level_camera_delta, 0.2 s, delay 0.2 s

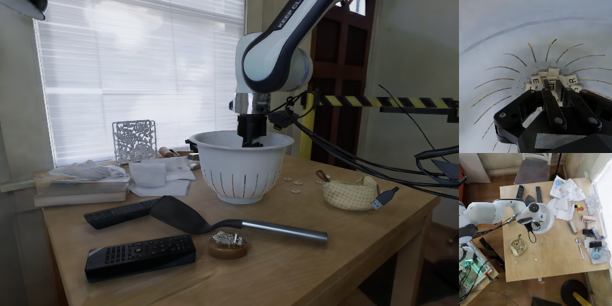R 56 222 663, 0 100 0, -40 0 -92, 17. Camera 275, 0 23 97, 100 -1 0

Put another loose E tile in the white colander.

R502486500500500500518
